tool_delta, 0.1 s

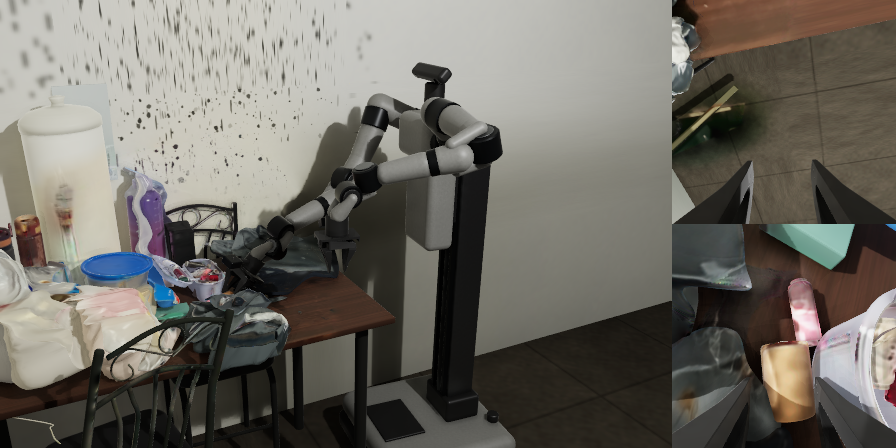R -312 836 1696, -61 74 -27, -68 -32 67, 39. L 2 651 1470, 0 100 0, 96 0 26, 36. Camera 867, 0 34 94, 100 0 0

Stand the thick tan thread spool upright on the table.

R495498501500499500501 L500500500500500500501
